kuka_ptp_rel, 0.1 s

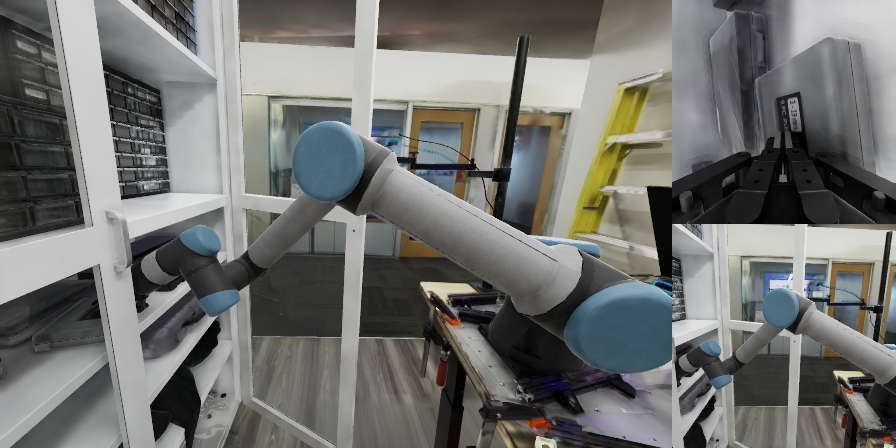R joints -196 -26 71 -190 -73 79, 933 -49 51, 84 7 -55, -54 -4 -84, 1. Camera 389 460 371, 3 -98 -21, -100 -4 4

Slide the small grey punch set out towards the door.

PTP_REL {A1 -0.26, A2 -0.21, A3 0.50, A4 -0.24, A5 0.22, A6 -0.16}
GRIP(0.0)
